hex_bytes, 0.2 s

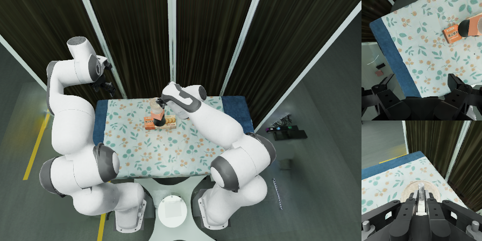R -109 921 630, -69 66 31, 41 0 91, 10. L -390 821 610, 0 100 0, 95 0 -33, 85. Camera 1238, 2 88 48, 100 -2 0

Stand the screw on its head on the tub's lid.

7FD7FD806800800801FFC800800800800800800000
